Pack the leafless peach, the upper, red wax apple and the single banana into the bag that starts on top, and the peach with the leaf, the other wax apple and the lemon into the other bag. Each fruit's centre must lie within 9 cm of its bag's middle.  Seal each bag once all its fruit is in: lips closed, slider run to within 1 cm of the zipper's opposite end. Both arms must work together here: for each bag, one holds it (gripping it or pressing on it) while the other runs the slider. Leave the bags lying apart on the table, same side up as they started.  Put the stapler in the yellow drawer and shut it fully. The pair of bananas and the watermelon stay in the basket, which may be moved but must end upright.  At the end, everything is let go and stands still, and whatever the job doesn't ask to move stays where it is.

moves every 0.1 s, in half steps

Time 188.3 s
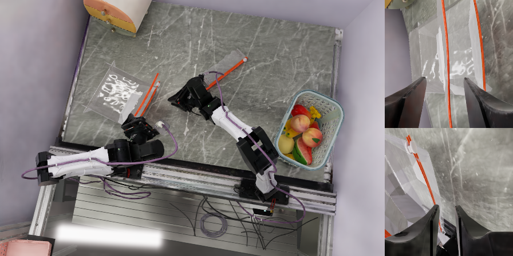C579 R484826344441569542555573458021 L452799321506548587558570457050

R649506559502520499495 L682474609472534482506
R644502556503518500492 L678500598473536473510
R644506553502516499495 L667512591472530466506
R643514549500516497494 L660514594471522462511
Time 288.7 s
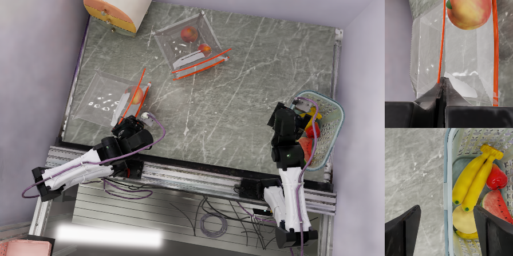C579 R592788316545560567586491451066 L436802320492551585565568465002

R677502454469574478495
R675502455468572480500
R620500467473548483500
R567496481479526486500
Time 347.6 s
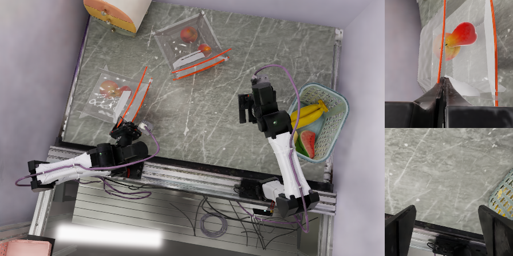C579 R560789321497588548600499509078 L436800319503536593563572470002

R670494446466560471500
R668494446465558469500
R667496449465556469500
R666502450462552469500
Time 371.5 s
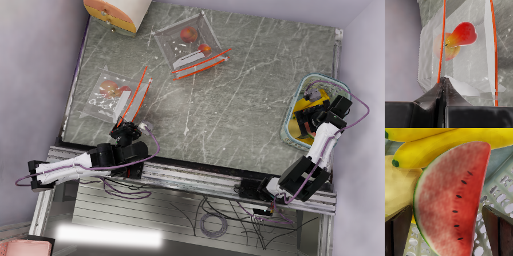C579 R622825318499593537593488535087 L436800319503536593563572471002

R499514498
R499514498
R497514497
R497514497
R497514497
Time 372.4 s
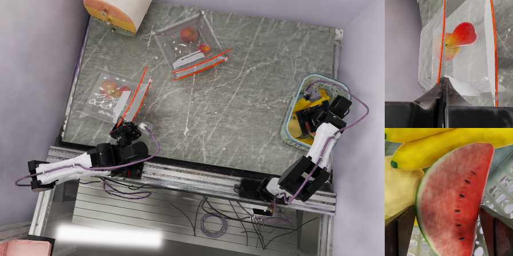C579 R622825318499593537593487534077 L436800319503536593563572471002

R497512497497500503489
R496510498497500503489
R495510497497500503489
R495510497497500503489
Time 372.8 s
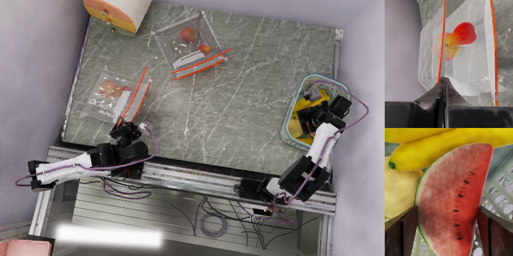C579 R623825319500593537593486534071 L436800319503536593563572471002

R495508497497500503494
R493508495497500503494
R493508495497500503494
R492506496495500504504
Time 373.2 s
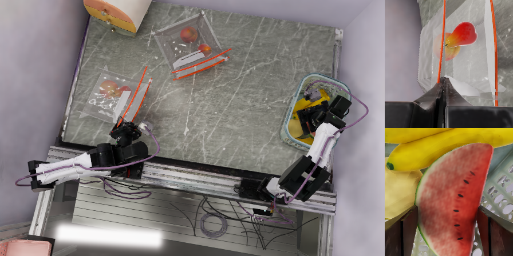C579 R623826319501593537593486534071 L436800319503536593563572471002

R491506495
R491506495
R492506496
R492504496
R492504496
R492504496
R492504496
R490504498
R490504498
R490504498
R490504498
R493494495498498504506
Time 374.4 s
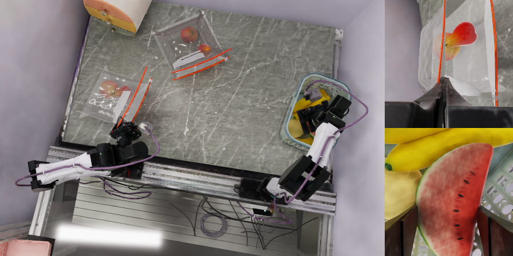C579 R623826319502593537593485533071 L436800319503536593563572471002

R498484494
R497472497
R497458497
R496446501
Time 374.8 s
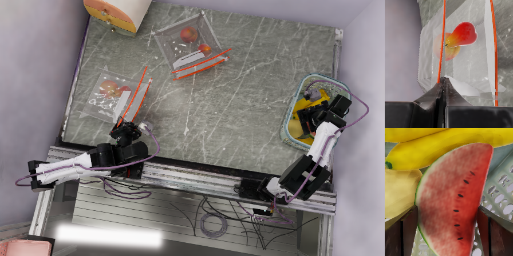C579 R623826318500594535593488534071 L436800319503536593563572471002

R498432507
R502436512
R509444514507500496500
R511456514509502495500
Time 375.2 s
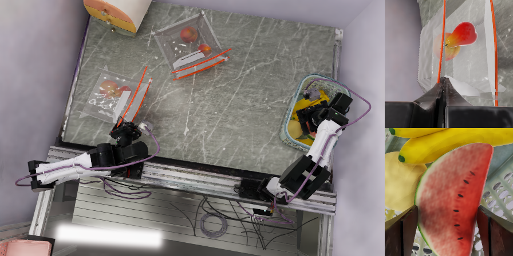C579 R620823317496595531593492535071 L436800319503536593563572471002

R515456516511502494500
R517456517512502493500
R518456519512500493500
R516460520512500493500
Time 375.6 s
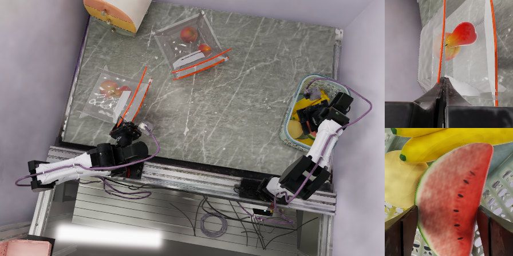C579 R621821317496595532593492535071 L436800319503536593563572471002

R515468516511500494500
R510480510509500495500
R507488502505500496500
R507490502
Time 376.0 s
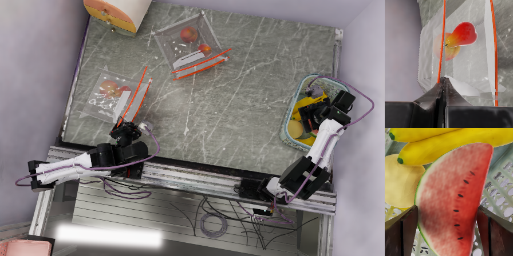C579 R622819319497594534593490535071 L436800319503536593563572471002

R506492501
R506494501
R506496501
R506498501
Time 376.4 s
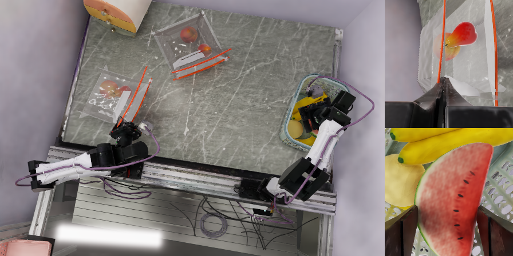C579 R622818319498594535593489535071 L436800319503536593563572471002

R504500502
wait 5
R504498517511486501500
R505498535521474504500
R504496549531462506500
R501496558535454508500
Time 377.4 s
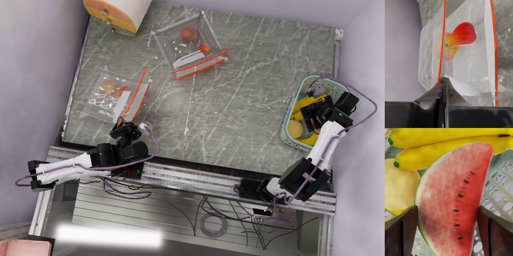C579 R623816322494590543589485542071 L436800319503536593563572471002

R498500564536450509500
R495504566537446511500
R493512565536448512500
R492512560533450512500
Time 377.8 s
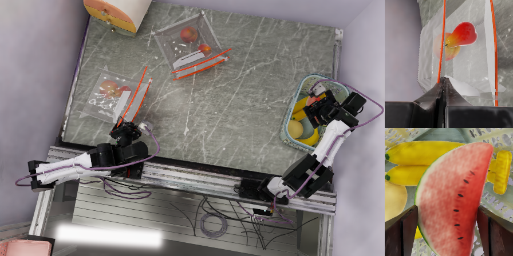C579 R625816330481582554579480558071 L436800319503536593563572471002

R488510546526464510500
R488514536519472508500
R487518529515478509500
R489528522509484508500
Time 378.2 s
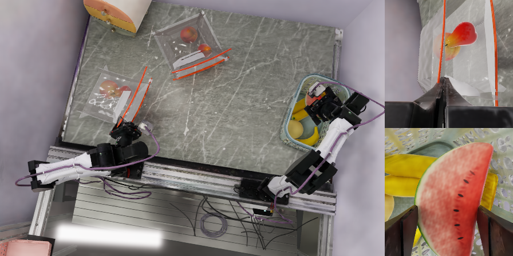C579 R625816335474576559571474565071 L436800319503536593563572471002

R491536518505490509500
R492534512502494509500
R489534509500496510500
R488540504499496511500
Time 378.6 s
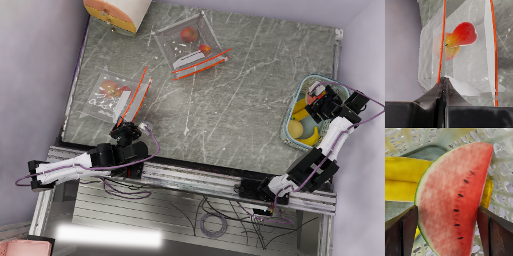C579 R626817338473575561570471566071 L436800319503536593563572471002

R487546503497496513500
R484544500497496513500
R482540497497496513500
R481536495494496512500
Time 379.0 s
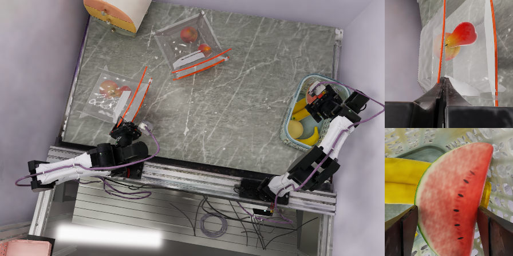C579 R627818339473574561569471566071 L436800319503536593563572471002

R479536494494496512515
R479536494494496512515
R481536492494498512512
R482534491494498512500
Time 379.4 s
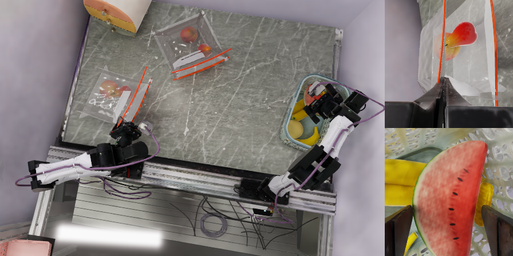C579 R626820339471574561569472567085 L436800319503536593563572471002

R484526490495500509500
R491516492495500507500
R495504497
hold
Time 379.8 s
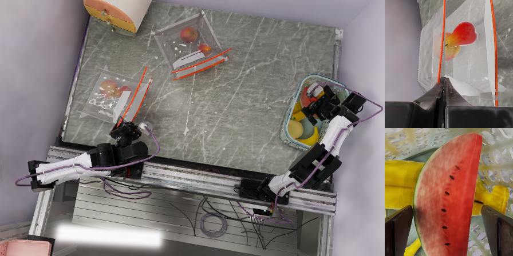C579 R624823338469574559570475567085 L436800319503536593563572471002

hold
hold
hold
hold
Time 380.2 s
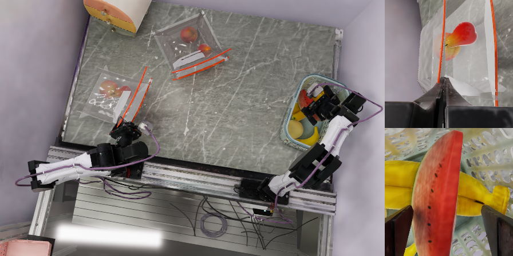C579 R624823338468574559570476567085 L436800319503536593563572471002

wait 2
R501496502
R501496502
R501496502
R504496502
R503496500
R501496502
R501496502
R501496502
R503496500
R499472496
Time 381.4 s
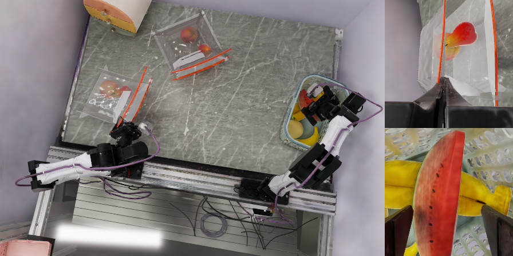C579 R624823337468574559570477568085 L436800319503536593563572471002

R497448490
R494424487
R492408484
R487388475
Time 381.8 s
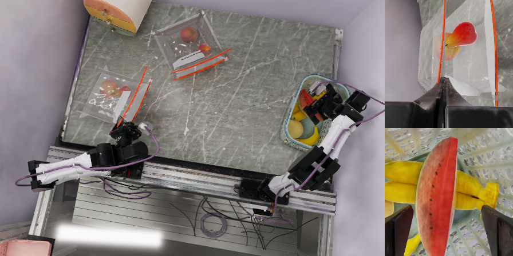C579 R624815337468574559570477567085 L436800319503536593563572471002

R482378466
R473386460494510508500
R463398455484520518500
R456430456476530527500
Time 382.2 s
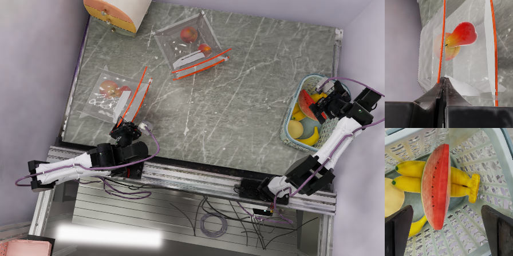C579 R623798334470574560573478564085 L436800319503536593563572471002

R457454457473536533500
R459474459468542537500
R458480462464546538500
R458478467461552537500
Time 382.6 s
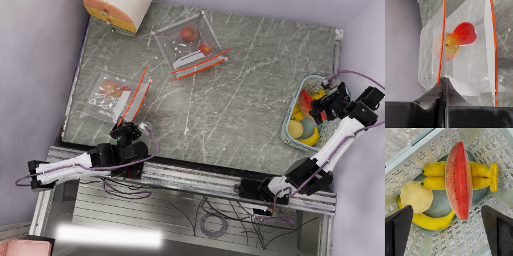C579 R618792329468576557586499551085 L436800319503536593563572471002

R456482469458554540500
R453488471454556542500
R455492470454558545500
R456496471453558546500
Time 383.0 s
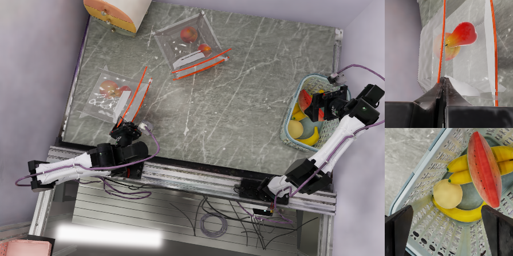C579 R613788325466578552594523526085 L436800319503536593563572471002

R456496471453558546500
R468500480463542533500
R477502488472526520500
R486506493482514510500
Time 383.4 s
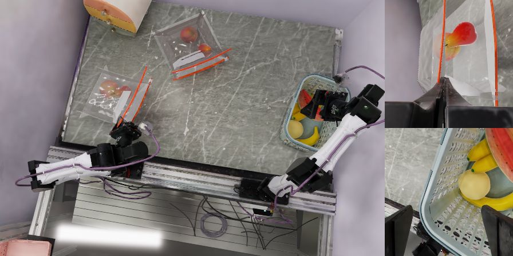C579 R609787323463580548592540503085 L436800319503536593563572471002

R492506496488506504500
R494506499492502499500
R496508498493502498500
R497506500
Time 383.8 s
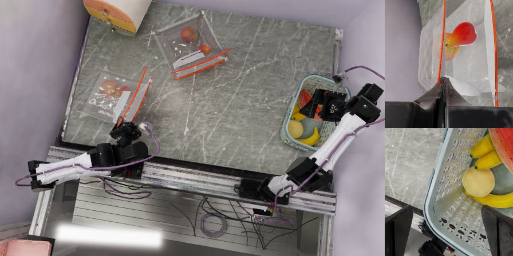C579 R608787322463581546591541500085 L436800319503536593563572471002

R500506500
R503504500
hold
hold
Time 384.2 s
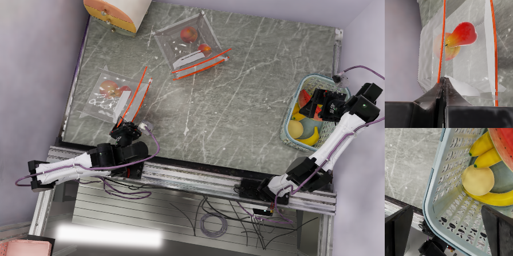C579 R608788322464582545591541499085 L436800319503536593563572471002

hold
hold
R498532501506486498505
R496562501510474497505
R494570499513472497500
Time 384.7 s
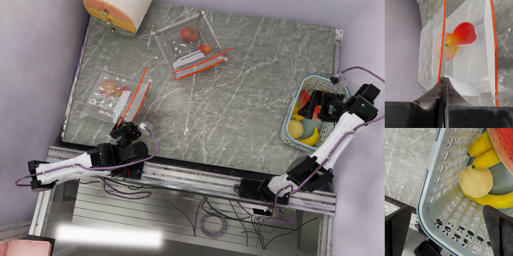C579 R608793322462582542591541502090 L436800319503536593563572471002

R497572500517468496500
R502566506525468493500
R502552506525472493500
R509558505522478495500
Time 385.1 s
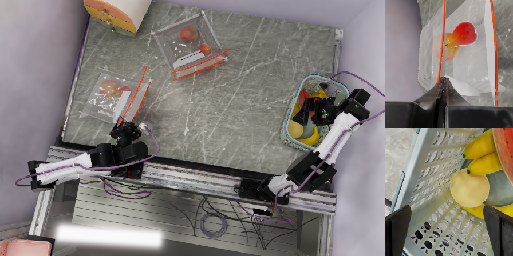C579 R607806321457582539590540515090 L436800319503536593563572471002

R516554507522484495500
R518546506519490498500
R517548505513494500500
R518546503511496501500
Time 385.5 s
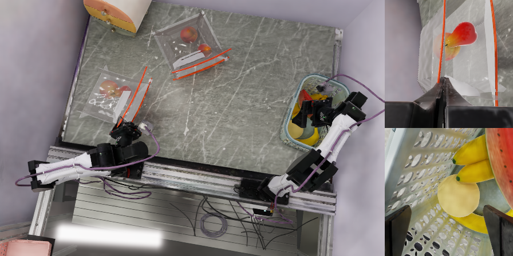C579 R609813322458581541591537521090 L436800319503536593563572471002

R514548501508498504500
R512546498507498505500
R507532499508498504500
R503524497508498504500
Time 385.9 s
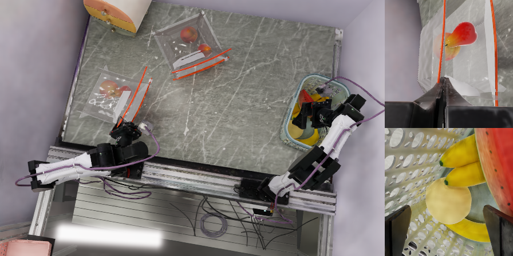C579 R611819322458581541591536522090 L436800319503536593563572471002

R497522497507498505500
R495522494507498505500
R495524494505498506500
R494524492505500506500
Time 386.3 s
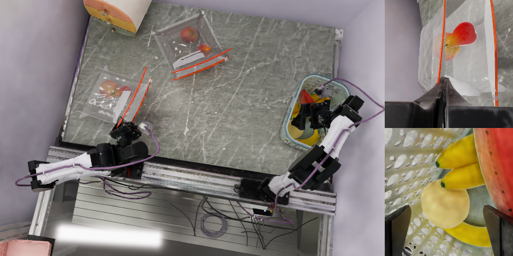C579 R611822322458581542591535523090 L436800319503536593563572471002

R495522494505500506500
R495520494505500506500
R495512494505500506500
R495508494505500506500
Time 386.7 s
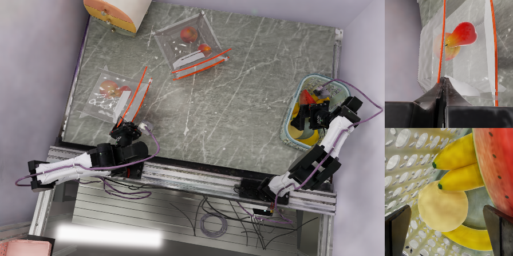C579 R611824322458581542591535523090 L436800319503536593563572471002

R495506494504500507500
R494506492504500507500
R494506492504500507500
R494506492502498506500
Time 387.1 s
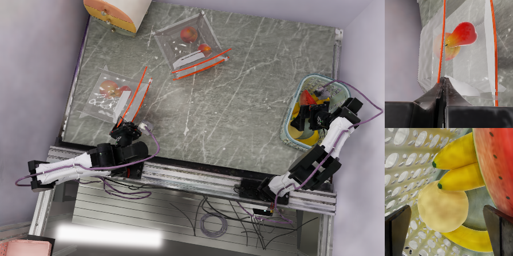C579 R611824321457579543590536523090 L436800319503536593563572471002

R496502495
R496500498
hold
hold
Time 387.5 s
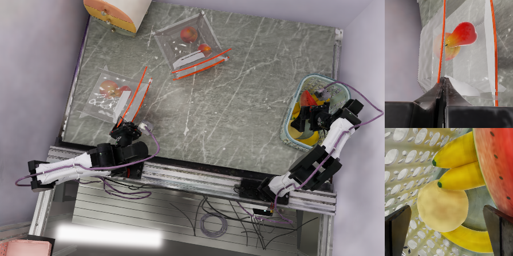C579 R611824321456579544590537524090 L436800319503536593563572471002

hold
R494516492496504501500
R490526488496506501500
R489532486494506502500
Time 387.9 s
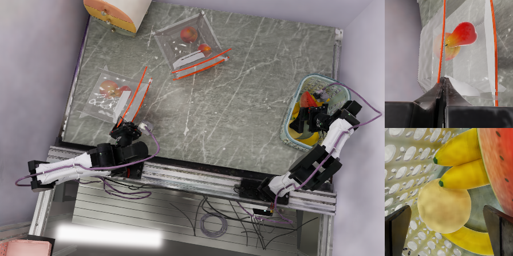C579 R610827319456579543590538523090 L436800319503536593563572471002

R491528489497506500500
R491524492497506500500
R490522490497506500500
R493512495
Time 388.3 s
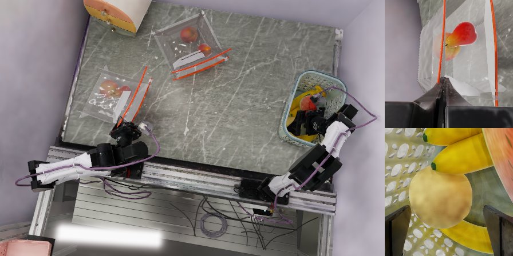C579 R608831317455579543589539522090 L436800319503536593563572471002

R497508500
R497506500
R495508497
R495506497
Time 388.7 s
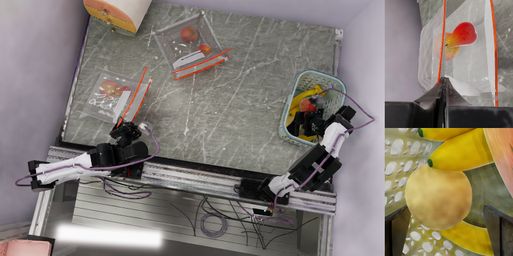C579 R608833317456578544590539521090 L436800319503536593563572471002

R497504497
hold
R497500497
R497500497
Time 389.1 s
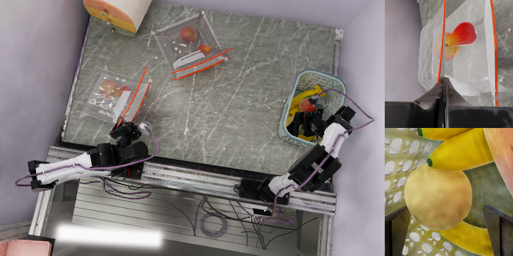C579 R608833317456578544590539521090 L436800319503536593563572471002

R497500497
R497500497
hold
hold
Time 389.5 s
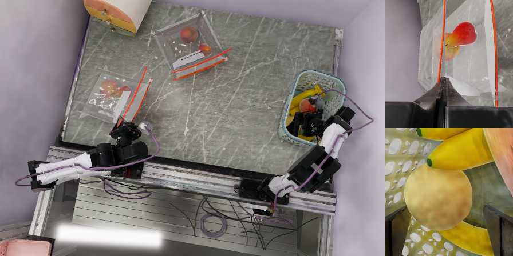C579 R608833317456578545590539520090 L436800319503536593563572471002

hold
hold
R499500498496498498494
R499500498497498500494
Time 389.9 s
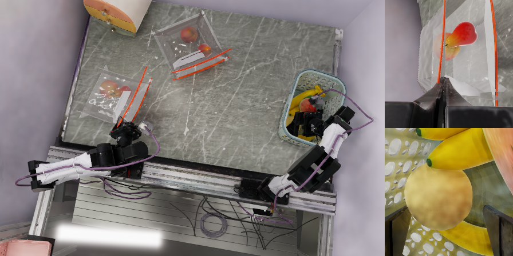C579 R607833317457579544590539520087 L436800319503536593563572471002

R500500500499498498489
R503500500499498498489
R503500500499498498489
R506500501500500497489
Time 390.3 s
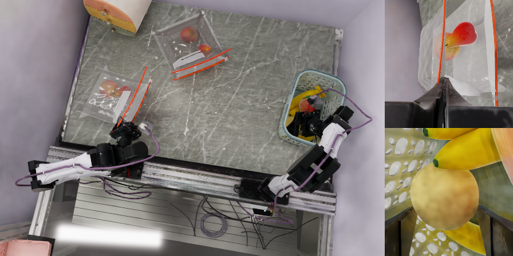C579 R606833316455578543589540520073 L436800319503536593563572471002

R510500502500500497489
R513500503502500496489
R511500504502500496489
R511500504502502496489
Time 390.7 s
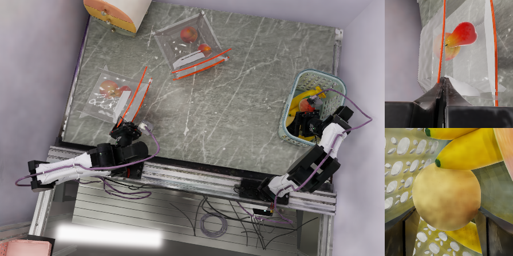C579 R606833316455578543589541520067 L436800319503536593563572471002

R511500504502502496489
R511500504502500496494
R511500504502500496494
R511500504502500496494
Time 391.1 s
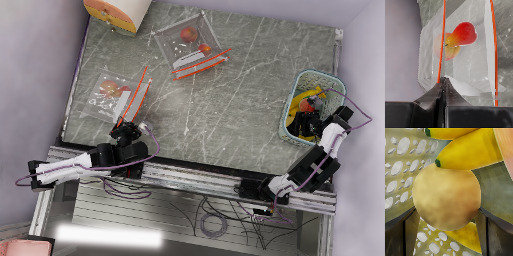C579 R606833316455578543589541520067 L436800319503536593563572471002

R511500504502500496504
R510500502
R508500504
R505500503
R504500505
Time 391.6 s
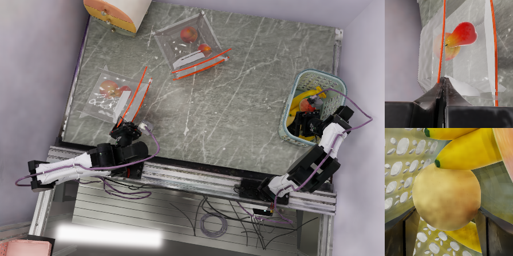C579 R606833316456579542590540520067 L436800319503536593563572471002

R503500503
R503500503
hold
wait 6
R500500503501500502520
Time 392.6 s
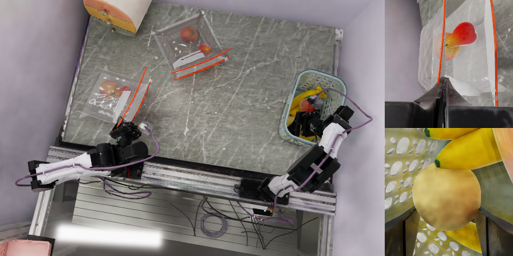C579 R607833317456579542590539520069 L436800319503536593563572471002

R500500503501500502520
R498500501501500502516
R489500496498502507500
R489498496498502507500
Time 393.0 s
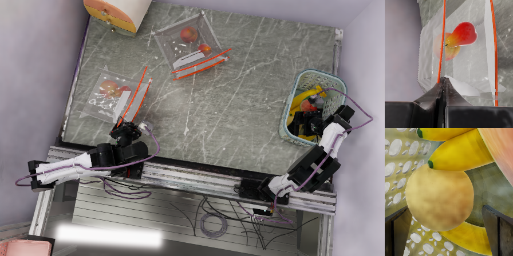C579 R608834317458580543591536521086 L436800319503536593563572471002

R489498496498502507500
R489498496498502507500
R486502499498502507500
R483506504498502507500
R482508507
R482512510
R482510510
R484510508
